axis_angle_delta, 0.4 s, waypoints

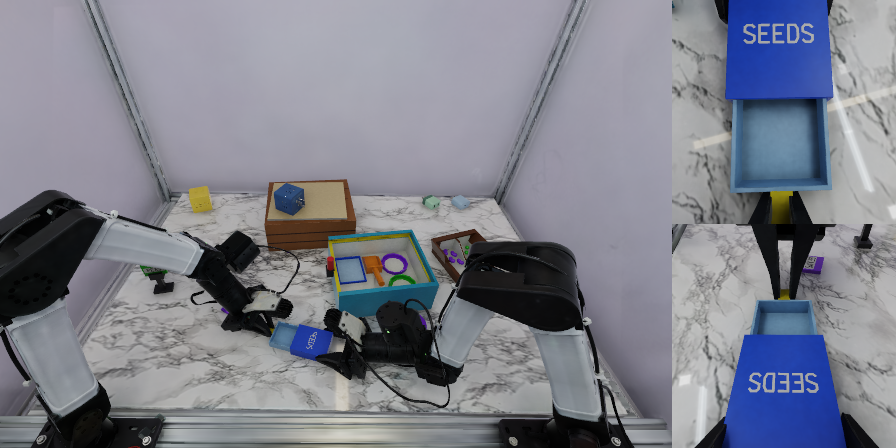R 176 13 18, 24 89 -38, 97 -26 -1, 60. L 211 141 19, -16 -54 -82, -96 27 1, 11. Camera -180 1 658, 76 -1 -64, 0 -100 1

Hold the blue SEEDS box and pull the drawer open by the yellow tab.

right rotation: 0.03 0.11 -0.99 0.1; gripper: 4.8
left position: 0.6 2.4 -0.1; rotation: 0.95 -0.31 0.03 1.6; gripper: 0.0
